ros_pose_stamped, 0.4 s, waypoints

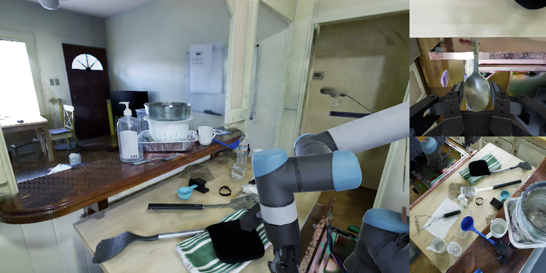R 163 249 85, -29 0 -96, 0 -100 0, 38. Camera 93 646 525, 62 -73 -28, -76 -65 2
pose: {position: {x: 0.1633, y: 0.2494, z: 0.0854}, orientation: {x: 0.989, y: -0.001, z: -0.148, w: 0.000}}
gripper: {position: 0.0383}

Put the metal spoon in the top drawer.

pose: {position: {x: 0.1810, y: 0.2490, z: 0.0202}, orientation: {x: 0.999, y: -0.001, z: -0.039, w: 0.000}}
gripper: {position: 0.0002}
